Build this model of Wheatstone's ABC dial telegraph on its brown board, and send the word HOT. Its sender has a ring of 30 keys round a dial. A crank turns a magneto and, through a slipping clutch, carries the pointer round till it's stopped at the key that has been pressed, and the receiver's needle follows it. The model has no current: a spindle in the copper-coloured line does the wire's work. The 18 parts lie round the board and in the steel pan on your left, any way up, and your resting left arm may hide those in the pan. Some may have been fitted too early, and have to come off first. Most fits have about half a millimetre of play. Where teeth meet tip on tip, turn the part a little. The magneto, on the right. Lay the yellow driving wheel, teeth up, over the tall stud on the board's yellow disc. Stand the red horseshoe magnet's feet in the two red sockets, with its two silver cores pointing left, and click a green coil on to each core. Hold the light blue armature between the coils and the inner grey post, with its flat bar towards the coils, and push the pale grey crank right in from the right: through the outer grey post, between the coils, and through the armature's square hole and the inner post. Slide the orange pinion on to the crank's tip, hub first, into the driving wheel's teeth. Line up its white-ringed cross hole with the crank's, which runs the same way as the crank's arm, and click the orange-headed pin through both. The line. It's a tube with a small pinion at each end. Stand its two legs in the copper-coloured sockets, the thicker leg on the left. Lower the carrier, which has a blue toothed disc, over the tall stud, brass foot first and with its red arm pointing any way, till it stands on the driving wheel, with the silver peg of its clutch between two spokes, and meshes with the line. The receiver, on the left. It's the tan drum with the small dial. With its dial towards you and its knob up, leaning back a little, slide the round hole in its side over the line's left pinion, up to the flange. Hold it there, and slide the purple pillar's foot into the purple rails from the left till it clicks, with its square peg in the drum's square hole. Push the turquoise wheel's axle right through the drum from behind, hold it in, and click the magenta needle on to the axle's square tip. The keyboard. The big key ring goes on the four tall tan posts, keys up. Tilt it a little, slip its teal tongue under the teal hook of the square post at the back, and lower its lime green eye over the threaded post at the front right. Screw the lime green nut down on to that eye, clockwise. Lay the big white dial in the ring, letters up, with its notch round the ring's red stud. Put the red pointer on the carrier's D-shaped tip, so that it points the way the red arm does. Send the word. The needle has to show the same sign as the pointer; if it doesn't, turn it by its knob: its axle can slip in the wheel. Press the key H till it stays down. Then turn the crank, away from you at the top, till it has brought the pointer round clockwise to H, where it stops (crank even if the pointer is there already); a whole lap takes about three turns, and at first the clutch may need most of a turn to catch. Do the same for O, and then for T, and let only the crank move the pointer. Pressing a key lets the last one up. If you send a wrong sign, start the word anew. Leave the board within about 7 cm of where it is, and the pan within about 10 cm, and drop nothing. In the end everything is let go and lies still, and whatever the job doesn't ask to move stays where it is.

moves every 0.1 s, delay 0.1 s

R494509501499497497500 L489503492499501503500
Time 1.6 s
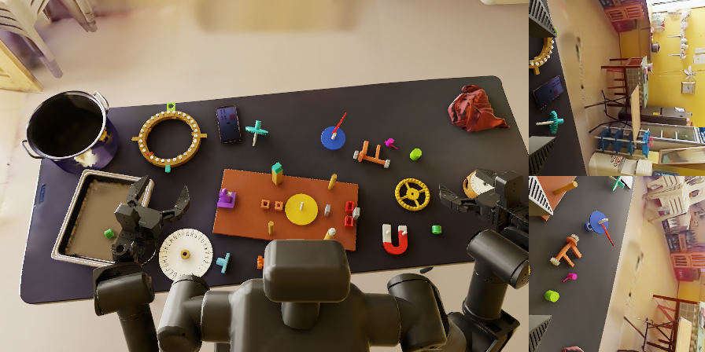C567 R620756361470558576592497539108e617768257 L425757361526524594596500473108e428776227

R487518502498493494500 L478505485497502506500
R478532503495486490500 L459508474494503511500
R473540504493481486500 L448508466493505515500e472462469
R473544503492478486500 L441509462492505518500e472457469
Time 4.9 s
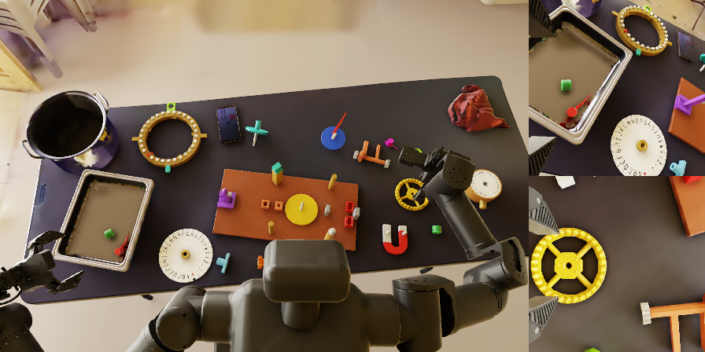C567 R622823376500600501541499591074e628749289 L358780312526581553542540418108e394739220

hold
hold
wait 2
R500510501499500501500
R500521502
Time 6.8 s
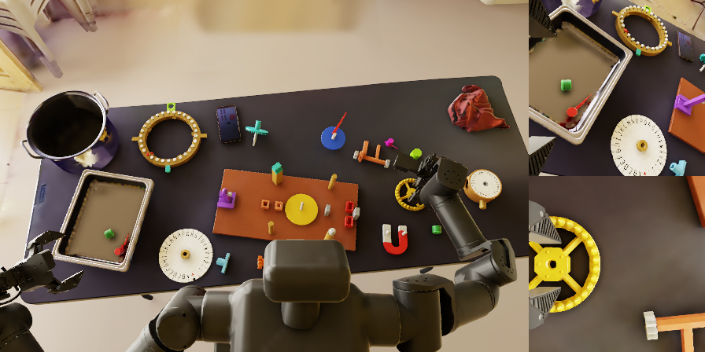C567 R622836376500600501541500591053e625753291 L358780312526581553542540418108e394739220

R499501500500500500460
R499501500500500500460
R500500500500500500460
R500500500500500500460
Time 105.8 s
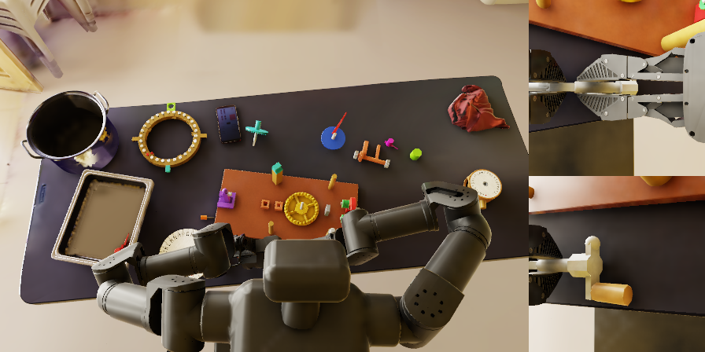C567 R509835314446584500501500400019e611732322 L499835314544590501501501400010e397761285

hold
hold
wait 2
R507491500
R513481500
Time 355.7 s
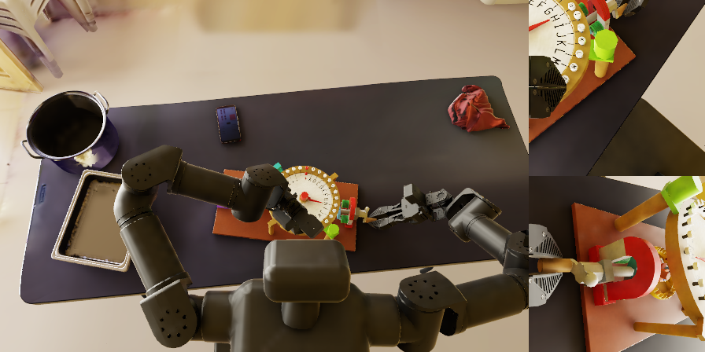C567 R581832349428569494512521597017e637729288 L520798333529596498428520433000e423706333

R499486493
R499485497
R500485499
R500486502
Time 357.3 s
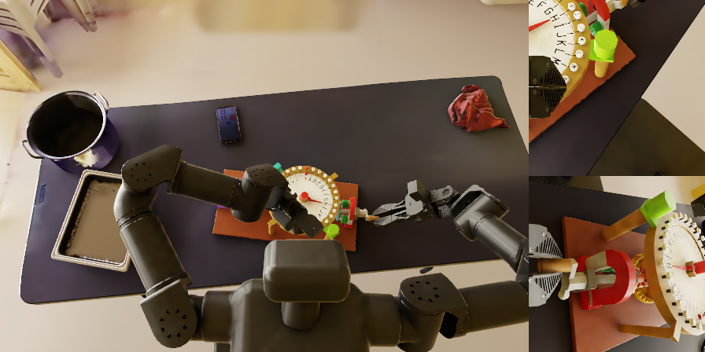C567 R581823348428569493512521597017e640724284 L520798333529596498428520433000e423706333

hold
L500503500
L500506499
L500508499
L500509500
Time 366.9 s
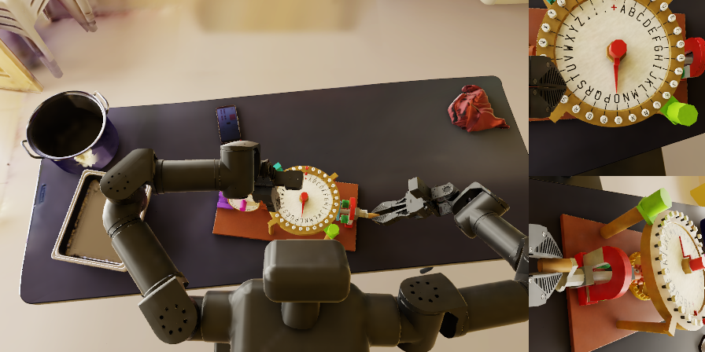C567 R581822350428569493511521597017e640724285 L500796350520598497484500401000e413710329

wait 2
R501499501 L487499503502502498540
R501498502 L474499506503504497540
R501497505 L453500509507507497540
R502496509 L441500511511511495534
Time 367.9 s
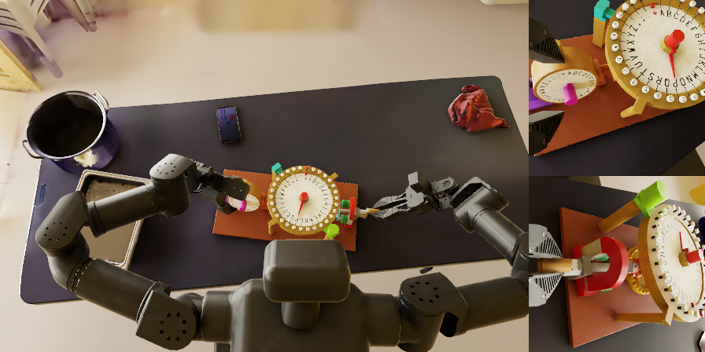C567 R581821354428569493511522597017e638726288 L466794357532594515460528412059e384712296

R502506510 L436502512514511496500
R502508509 L434501514515510497500
R502510507 L438500514514509497500
R501511505 L441501513512507498500
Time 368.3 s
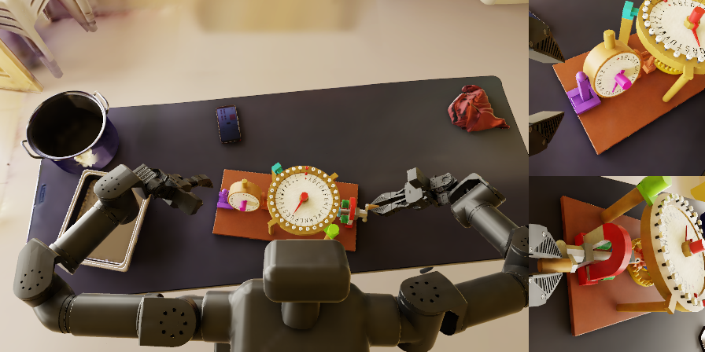C567 R582824358428569493511521597017e636728291 L441794361541587529447548430060e377718275

R501512502 L457501510508504499500
R501512501 L471500508504502500500
R500512498 L487498505
R500512496 L495498503
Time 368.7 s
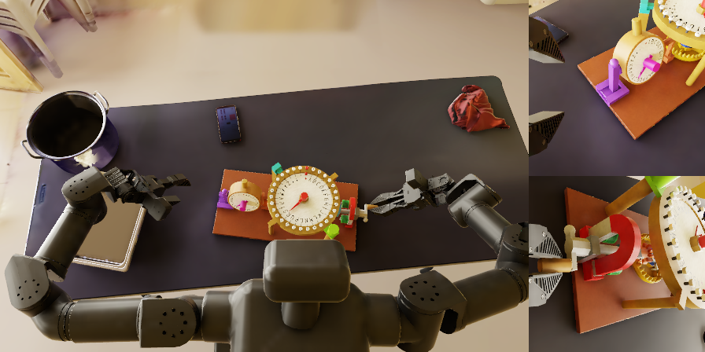C567 R582828359428569493511521597017e635731294 L426795364544583534443555439060e376719271

R500511493
R499511491
R499509489
R499508487
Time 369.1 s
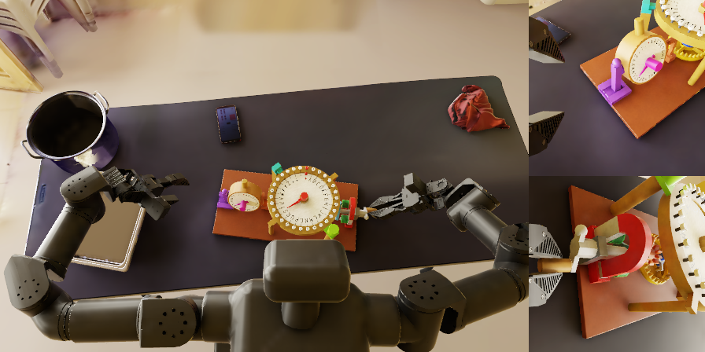C567 R582832357428569494512521597017e634732293 L425795364544583534443555439060e376719271

R498505485
R498503484
R498500483
R498497485
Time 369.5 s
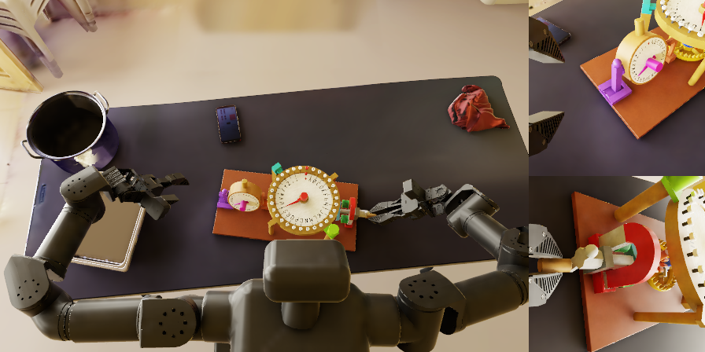C567 R581834353428569494512521597017e635732291 L425794364544583534443555439060e376719271

R499494487
R499492488
R499490491
R500489493
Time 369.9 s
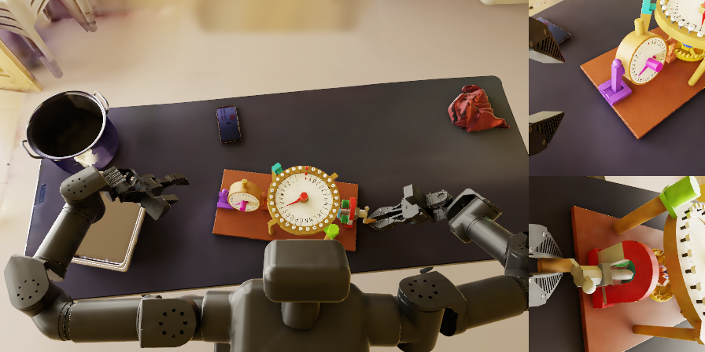C567 R581832348428569493512521597017e638729288 L425794364544583534443555439060e376719271

R500489496
R500489498
R500490499
R501492500
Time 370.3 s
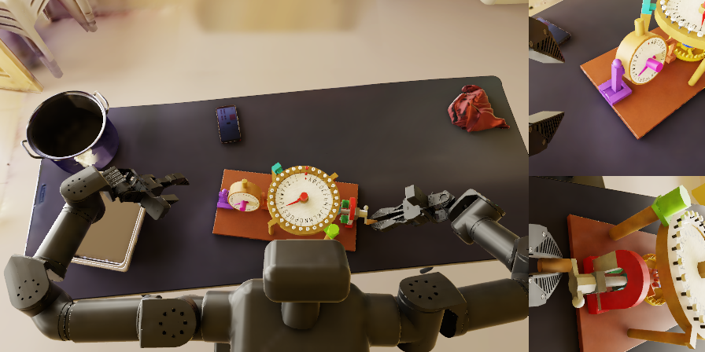C567 R580828346428569493512522597017e639726285 L425794364544583534443555439060e376719271

R501495501
R501497500
R501498500
hold
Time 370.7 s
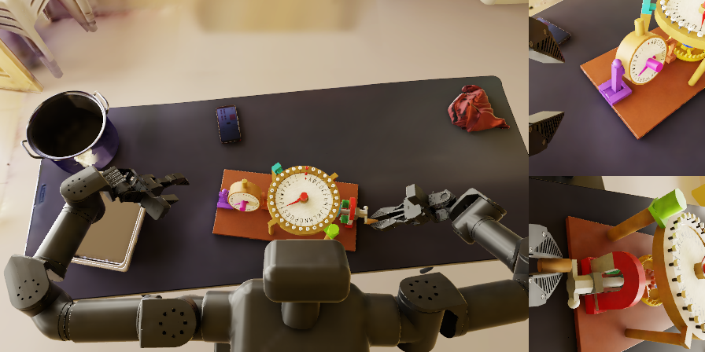C567 R580827346428569493512521597017e639726285 L425794364544583534443555439060e376719271

hold
hold
hold
hold
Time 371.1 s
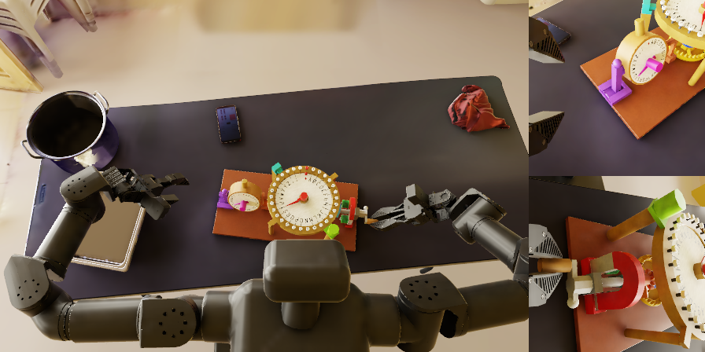C567 R580826346428569493511521597017e639725285 L425794364544583534443555439060e376719271

hold
hold
R500500500500501500525
R500500500500501500525
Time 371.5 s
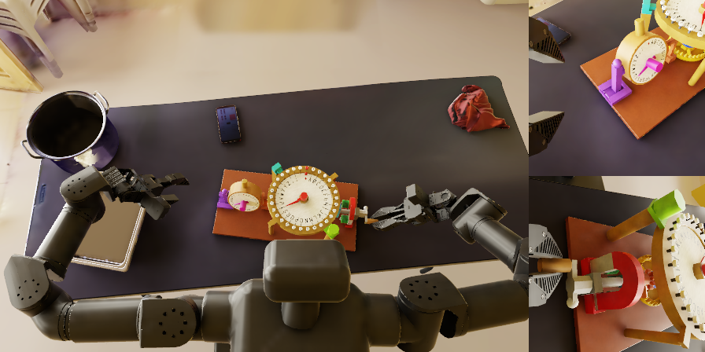C567 R581826346428569493511521597019e639725285 L425794364544583534443555439060e376719271

R500501500500501500520
R500501500500500500508
hold
hold
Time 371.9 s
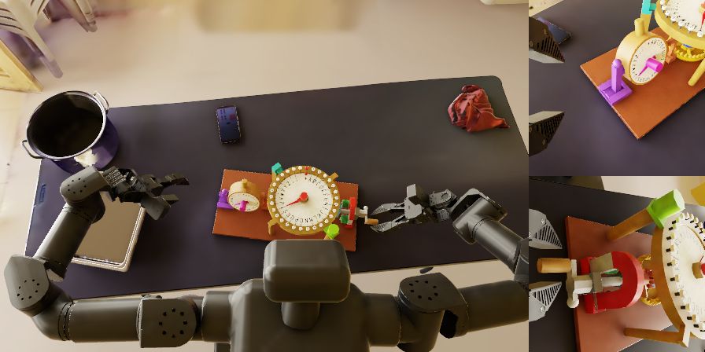C567 R581826347428569494512521597041e640725284 L425794364544583534443555439060e376719271

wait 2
R506492500
R514483501
R521476504
R522474504
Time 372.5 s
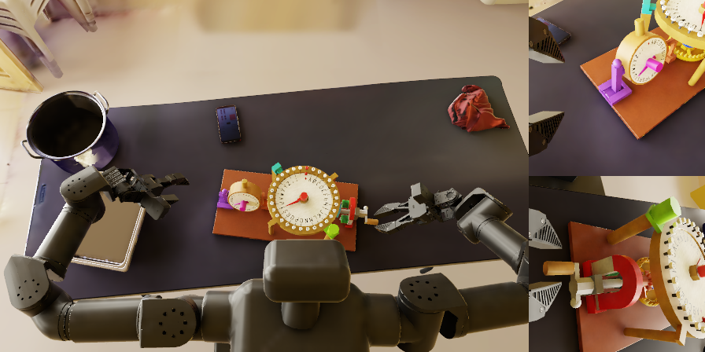C567 R584822346428569493511522597041e640723283 L425794364544583534443555439060e376719271

R519476504
R516480504
R509488503
R504495502
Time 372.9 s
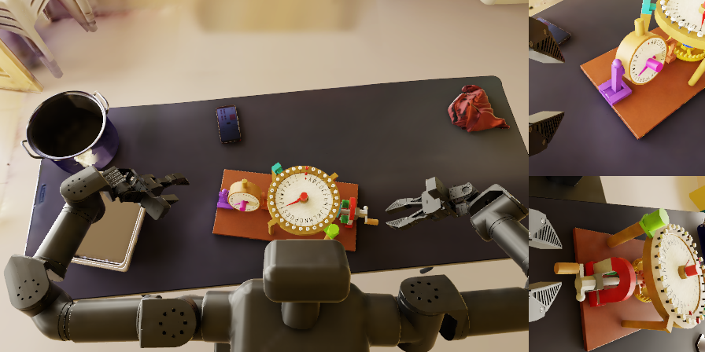C567 R591814347428569493511522597041e642720280 L425794364544583534443555439060e376719271

R501499501
hold
hold
hold
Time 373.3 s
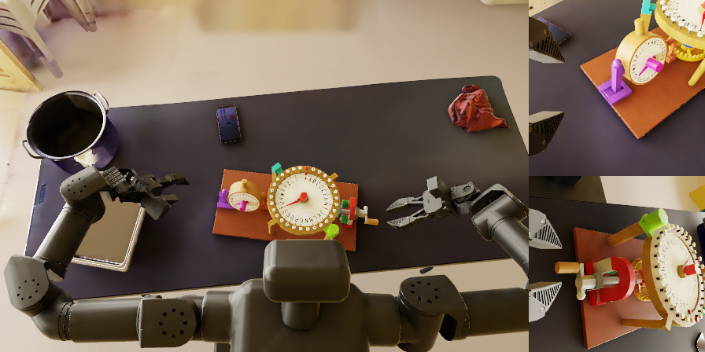C567 R591814347428569493511521597041e642719279 L425794364544583534443555439060e376719271

hold
hold
hold
hold
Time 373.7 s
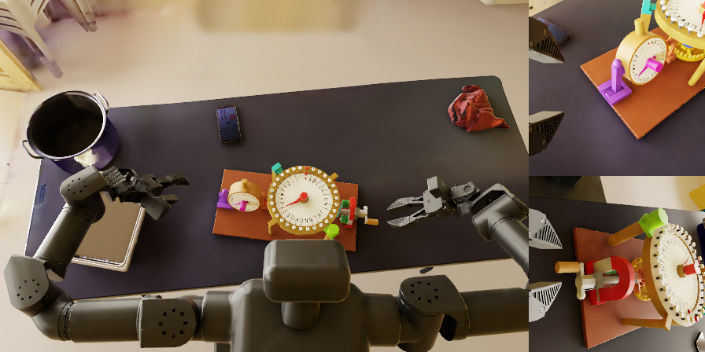C567 R591814347428569493512521597041e642719279 L425794364544583534443555439060e376719271

hold
hold
hold
hold
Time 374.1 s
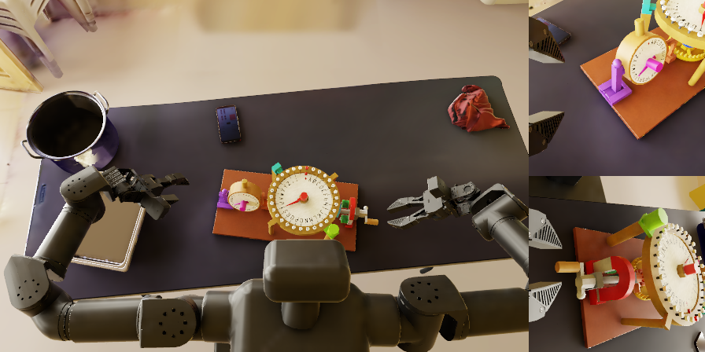C567 R591814347428569494512521597041e642719279 L425794364544583534443555439060e376719271

done
